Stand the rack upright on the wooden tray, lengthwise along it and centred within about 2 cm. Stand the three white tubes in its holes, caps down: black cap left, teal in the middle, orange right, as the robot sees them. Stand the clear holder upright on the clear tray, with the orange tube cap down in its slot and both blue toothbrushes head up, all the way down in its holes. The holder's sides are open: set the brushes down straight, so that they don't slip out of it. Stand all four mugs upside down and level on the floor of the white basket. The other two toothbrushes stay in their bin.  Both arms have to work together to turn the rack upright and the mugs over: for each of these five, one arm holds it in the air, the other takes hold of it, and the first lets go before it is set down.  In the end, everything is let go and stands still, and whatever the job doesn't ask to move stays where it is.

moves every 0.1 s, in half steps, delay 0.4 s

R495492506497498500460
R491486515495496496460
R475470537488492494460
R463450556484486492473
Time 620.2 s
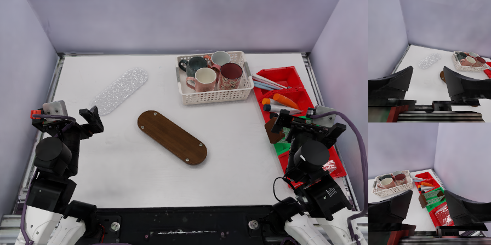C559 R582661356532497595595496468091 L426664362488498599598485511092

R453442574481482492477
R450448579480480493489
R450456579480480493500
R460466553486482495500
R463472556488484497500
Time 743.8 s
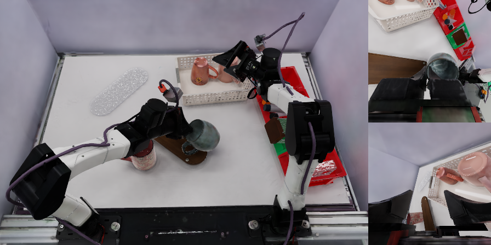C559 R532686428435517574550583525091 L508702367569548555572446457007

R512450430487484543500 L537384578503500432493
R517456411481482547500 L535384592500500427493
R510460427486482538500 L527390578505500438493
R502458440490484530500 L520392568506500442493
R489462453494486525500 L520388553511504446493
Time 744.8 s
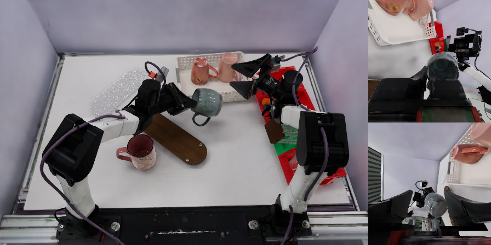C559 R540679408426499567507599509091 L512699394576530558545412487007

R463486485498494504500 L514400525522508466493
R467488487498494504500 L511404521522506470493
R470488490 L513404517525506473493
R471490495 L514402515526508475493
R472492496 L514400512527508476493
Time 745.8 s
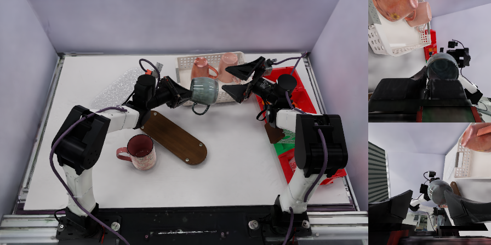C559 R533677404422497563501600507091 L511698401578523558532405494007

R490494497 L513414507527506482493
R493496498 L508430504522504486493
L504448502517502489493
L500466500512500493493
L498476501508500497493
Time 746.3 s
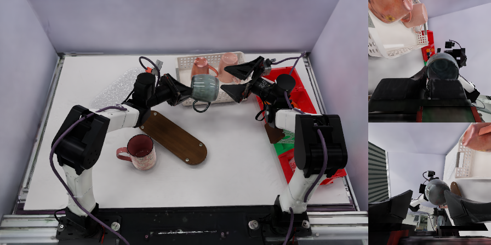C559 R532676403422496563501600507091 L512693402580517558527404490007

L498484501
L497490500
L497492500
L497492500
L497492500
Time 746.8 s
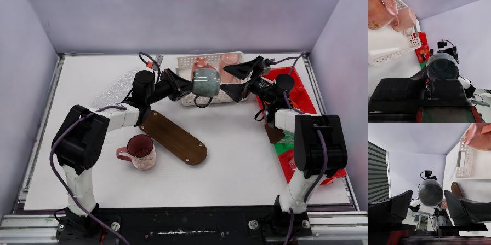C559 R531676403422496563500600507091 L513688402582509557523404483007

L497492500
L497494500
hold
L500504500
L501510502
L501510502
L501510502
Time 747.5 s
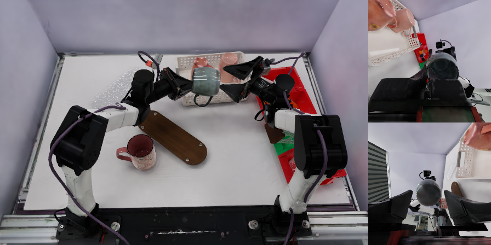C559 R531676403422496563500600507091 L513686402582508557522404482007

L501508502
L501508502
L500506503
L500504503
L501504502
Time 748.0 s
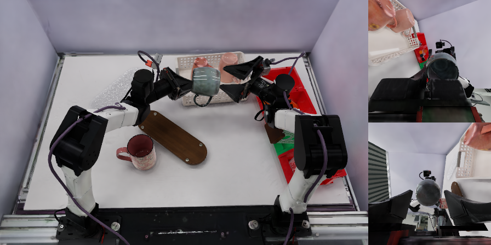C559 R531676403422496563500600507091 L513686402582509557522404483007

R497500500 L500504503
R493500498 L495504504
R485500494500496500500 L494504505500498500493
R477500490 L492506506
R471500489500492500500 L492506506
R473500488500494500500 L494506505
R478498491500494500500 L495506504
R481498492 L497506502
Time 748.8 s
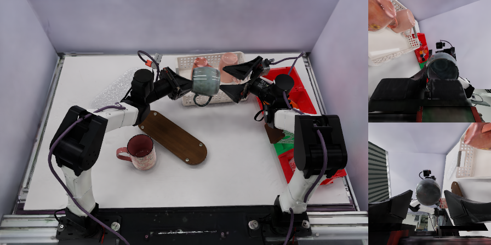C559 R531676403422496562500600507091 L512686403581509558523404483007

R482498493500496500500 L498506501
R481498492500496500500 L500504500
R486498495 L500504500
R488498497 L500506500
R490498497500498500500 L500506500
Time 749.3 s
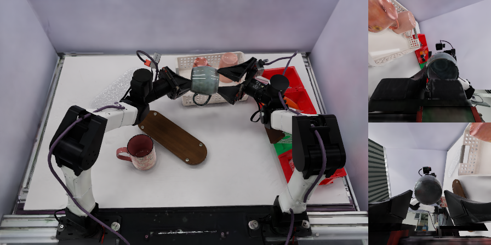C559 R526676401419496559500600507091 L511686403581509558523404483007

R493498498 L500504500
R494498499 L500506500
L500504500
L502504499
L502506499
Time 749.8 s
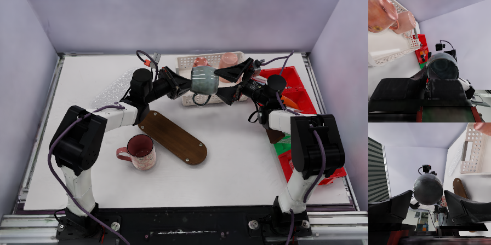C559 R524676400418496557500600506091 L511686403581509558523404483007

L502506499
L502506499
L502506499
L502506499
L502506499
L502504499
hold
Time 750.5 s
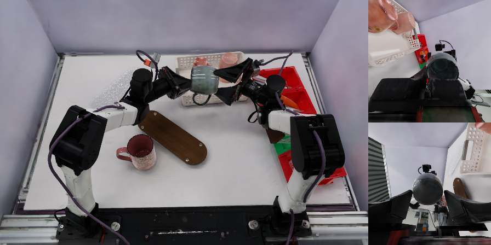C559 R523676399418496557500600506091 L511686404581508558523404482007

hold
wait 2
R501498502501500502460
R501498502501500502460
R500496500503500500460
R500496500503500500460
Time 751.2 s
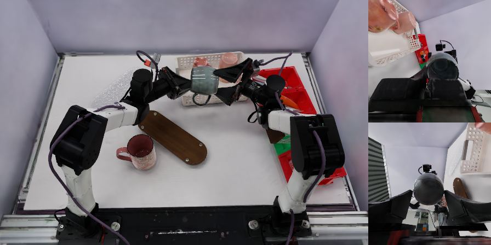C559 R523676399418497557500600506091 L511686404581509558523404483007

R500496500503500500460
hold
hold
hold
hold
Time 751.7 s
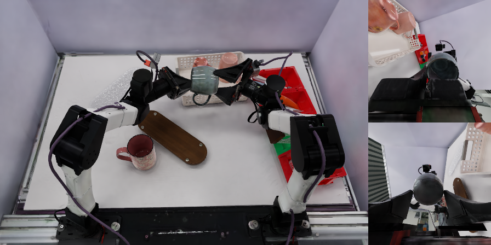C559 R523677399418497557500600506089 L511686404581508558523404483007

L499502498500500500529
L499502498500500500529
L499502498498500501526
L500512497
R501498502 L498516497494500505500
R503498500 L498516497494500505500
R510498500 L486514495494500505500
R520498500 L477512493495500504500
R532500498 L463506491
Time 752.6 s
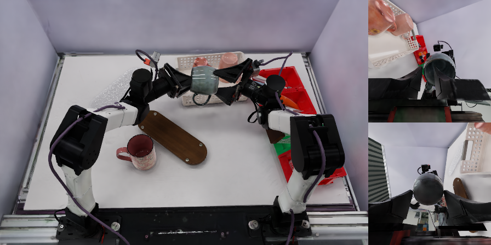C559 R523677399418497557500600506089 L512684404581506559521404480035

R543500497 L451502489
R542502505502500496490 L451494489502498503500
R535502513504502492490 L459488486505500506500
R517500535509506485490 L468488482510498513500
R507498558513510477490 L472492476513498523500
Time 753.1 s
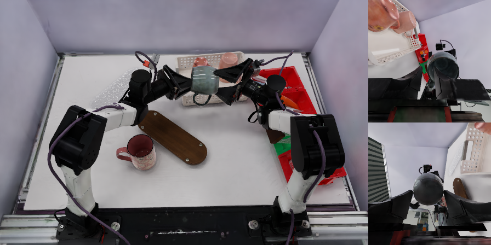C559 R525676400418496557500600507089 L508687403581509558522404484035

R498492580517514467490 L465496471517494535500
R495498595520518460490 L457498467521492544500
R493512596516520452490 L448506462522490551500
R494524590513520447490 L444516460524490557500
R499532581510520444490 L439528456522490561500
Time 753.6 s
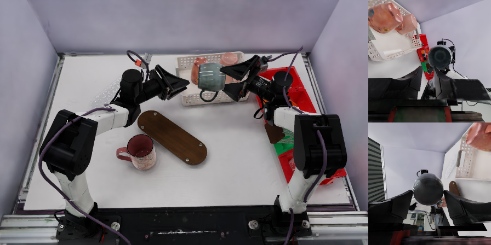C559 R529675406421498561509599515089 L503684400580511559528406479035

R502530572509516443490 L436538453519492564500
R505528562510514441490 L433546448517494565500
R506524554509510440490 L430548445516496566500
R509522541509506440490 L426552440514498567500
R511520534508502438490 L425554439512500569500
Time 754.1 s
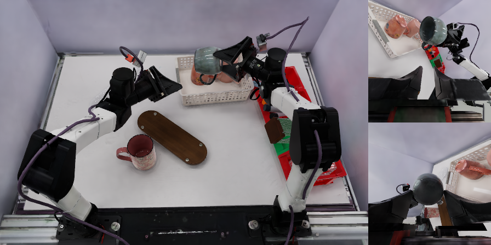C559 R527674422429511570538589525089 L495680392574521564552421466035

R512518526508500438490 L423556433512502569500
R515516519507498437490 L424558430510506568500
R515514509505494438490 L421560427508508570500
R518512504505492438490 L421560427507510568500
R514510499503492455490 L440556445501508554500
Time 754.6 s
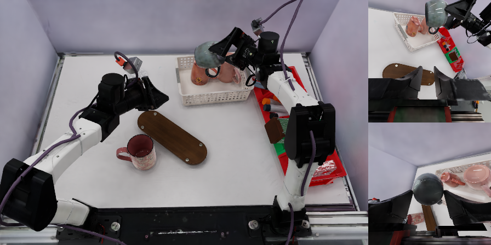C559 R528676431439526575564572527089 L484682383565534568572444459035

R518510494501490456490 L439558444500508553500
R518508491502490453490 L435560442500510556500
R512502493501490462490 L447556450498508547500
R513494490503488458490 L447556450497510545500
R516492485501484456490 L449562453493510546500
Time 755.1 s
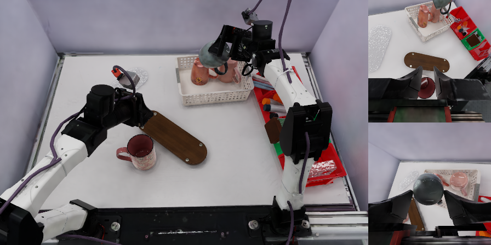C559 R531678433450543575584544531089 L471685371554547569584475451035

R514496489500486464490 L458562465491508537500
R518496484500484460490 L464562467488506534500
R521500479499484456490 L472560474488506530500
R524498472497480450490 L477556480488504524500
R526496468497478447490 L482552486487502520500
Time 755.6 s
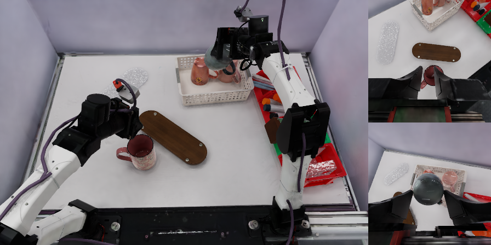C559 R534678432458553574591521536089 L462691363546558567584495446035

R525506470493478452490 L487542490490502513500
R523518475491480456490 L490534493491502512500
R518522481491486469490 L491532495493500510500
R512528486490490477490 L491530495492500509500
R507524490492492486490 L492530493492500509500
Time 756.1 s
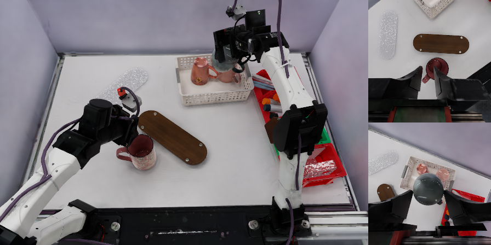C559 R537676429466562570589498545089 L459695360543564564583501444035

R504518495493494490490 L492530493492500509500
R500514497494494492490 L494528495493500508500
R499514498494494495490 L495520496495500506500
R499514498495496496490 L499508498
R499508496496496498490
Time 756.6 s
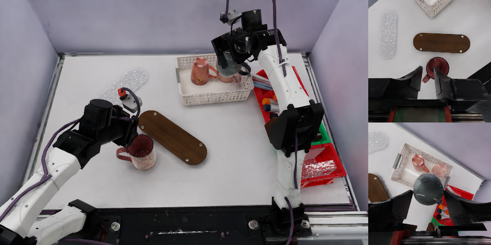C559 R540681427471570566586489550089 L459697360542565563583501444035

R499502496
R499500496 L501496502
R499500496 L501496502
R499500496 L501496502
R499500496 L501496502
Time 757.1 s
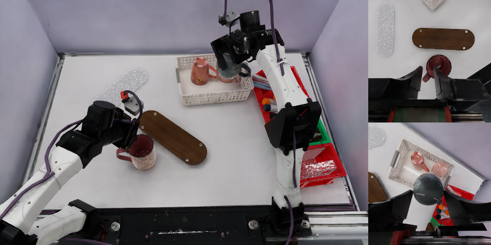C559 R540683427472571564586489550089 L458700359540568562583503444035

R499500496 L501496502
L501496502
L501496502
L501496502
L501496502
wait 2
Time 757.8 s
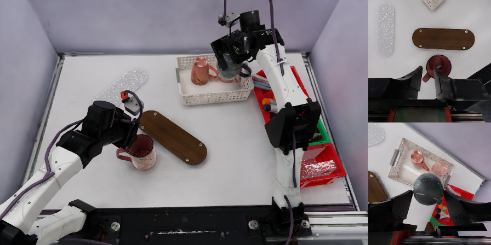C559 R541683427472572563585488551089 L458700359540568562583503444035

L501496502
L501496502
L501496502
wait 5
R497500500 L500500503500500500491
R496502501 L500506503498500501491
R493502500502500499490 L498518504494500502492
R492504499 L496528505491500505500
R489506499 L496542505485500507500
R492508499502500496490 L498552504482500509500
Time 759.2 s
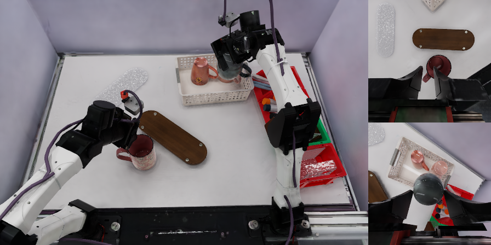C559 R541683427472572563585488551089 L458700359540568562583503444027

R494512502 L497552502482500509500
R498518504 L496548501483500508500
R501528504498502497490 L497534500489500506500
R502536506495502496490 L497524500492500503500
R500542507494502495490 L497514500
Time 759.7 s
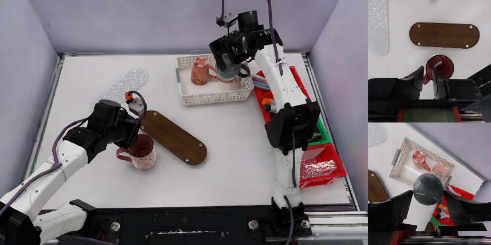C559 R539683426471572563584488553089 L458707359536576554583501444026

R502554509491502495490 L496508501
R501564512490502493490 L496506501
R501566512490502493490 L496504501
R501566512490502493490 L496504501
R501566512490502493490 L496504501
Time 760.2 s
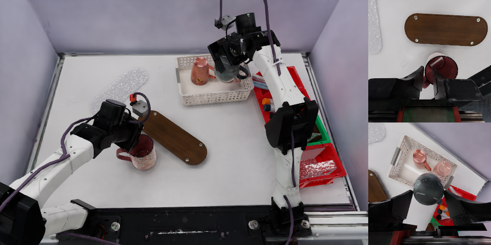C559 R538688427472574560584489553089 L458711359535579550583500444026

R501566512490502493490 L496504501
R500564513491502495490 L497504500
R500558513492502493490
R500548513494502495490 L500504497
R501532512
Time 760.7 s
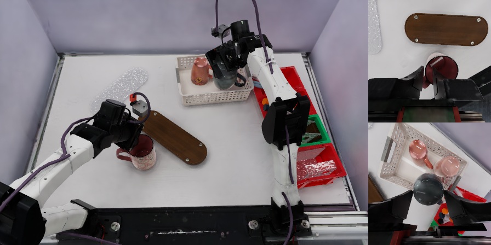C559 R538701428473580553584492554089 L458711359534579550583500444026

R502524509
R502520506499502496490
R502522506
R504528502496502495490 L499504498
R503528500496502495490 L499504498
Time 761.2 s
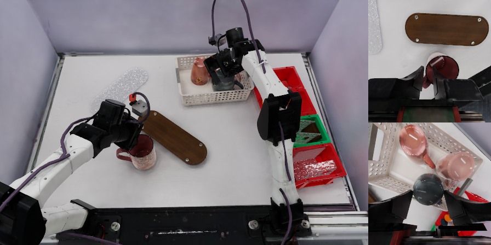C559 R538711429475584548584494555089 L458711359535579550583500444026

R503524500496502495490 L499504498
R504520502
R504518502
R503516500
R503508500
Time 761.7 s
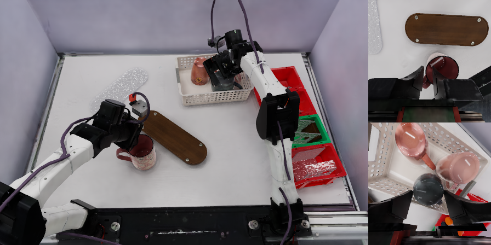C559 R537714430475584547584494555089 L458711359535579550583500444026

R503506500
R505508496
R505508496
R505508496
R504508495
